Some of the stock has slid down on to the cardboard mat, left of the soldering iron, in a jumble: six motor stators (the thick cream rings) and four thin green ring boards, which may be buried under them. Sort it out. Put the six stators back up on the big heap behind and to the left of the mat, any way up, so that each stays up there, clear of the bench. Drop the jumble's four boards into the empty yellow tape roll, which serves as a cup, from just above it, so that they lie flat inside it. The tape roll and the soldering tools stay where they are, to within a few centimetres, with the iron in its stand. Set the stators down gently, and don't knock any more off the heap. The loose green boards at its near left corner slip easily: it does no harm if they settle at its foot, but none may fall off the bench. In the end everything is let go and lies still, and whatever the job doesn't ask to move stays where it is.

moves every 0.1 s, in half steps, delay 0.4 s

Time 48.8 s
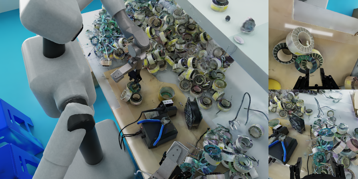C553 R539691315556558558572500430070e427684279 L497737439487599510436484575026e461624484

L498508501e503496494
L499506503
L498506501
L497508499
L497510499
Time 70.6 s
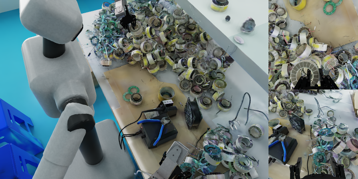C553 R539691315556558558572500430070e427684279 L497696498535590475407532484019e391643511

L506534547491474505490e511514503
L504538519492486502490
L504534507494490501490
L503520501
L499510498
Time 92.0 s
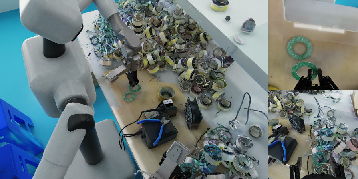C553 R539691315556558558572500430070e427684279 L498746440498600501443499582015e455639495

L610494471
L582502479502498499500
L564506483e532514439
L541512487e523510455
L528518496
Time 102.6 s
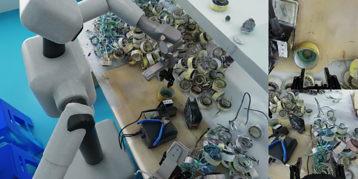C553 R539691315556558558572500430070e427684279 L540729430500600501442499582048e474637470

hold
hold
hold
hold
hold
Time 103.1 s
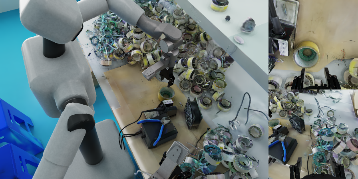C553 R539691315556558558572500430070e427684279 L540728431500600501442499582048e473635470

hold
hold
hold
hold
hold
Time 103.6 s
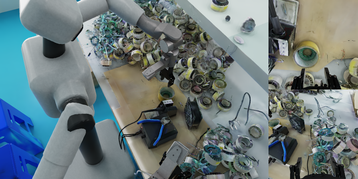C553 R539691315556558558572500430070e427684279 L540728431500600502442499582048e474635469

hold
hold
hold
hold
hold
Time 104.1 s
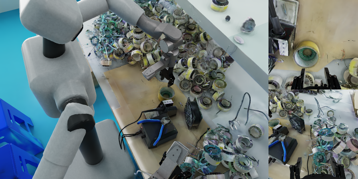C553 R539691315556558558572500430070e427684279 L540728431500600502442499582048e474635469

done
